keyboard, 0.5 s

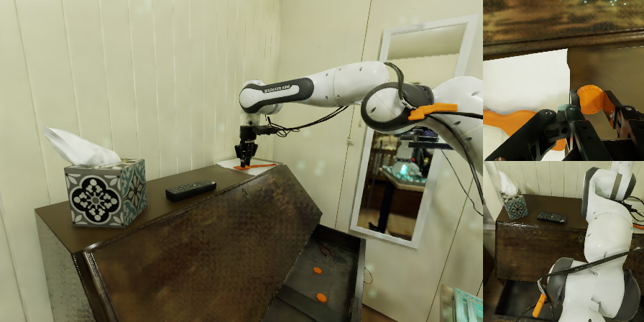R 28 200 842, -3 100 3, -64 0 -77, 30. Camera 634, 1 22 98, 100 -6 0

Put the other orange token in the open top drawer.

> f1 x30
